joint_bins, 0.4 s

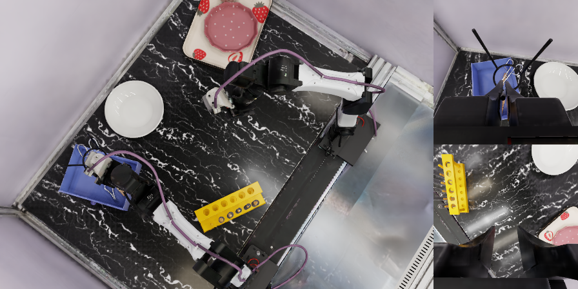R joints 31 101 118 -72 -18 -24, 320 -63 301, 30 55 -78, 87 -49 0, 41. L joints -6 105 83 2 -13 -6, 553 286 235, 93 13 -33, 15 -99 3, 5. Camera 162 221 1494, 11 -15 -98, -82 -58 0

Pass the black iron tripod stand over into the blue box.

128 129 129 128 128 128 124 132 148 143 126 109 123 0
